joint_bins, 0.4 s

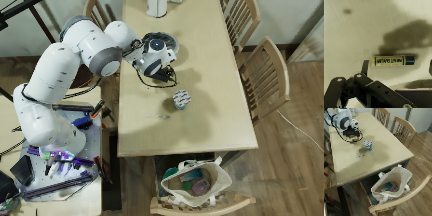R joints 23 44 12 -114 -9 168 -23, 509 384 29, 9 19 -98, -89 46 0, 88. Camera 404 -384 1111, 6 45 -89, 99 -14 0

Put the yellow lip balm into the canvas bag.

128 130 127 129 128 130 129 255
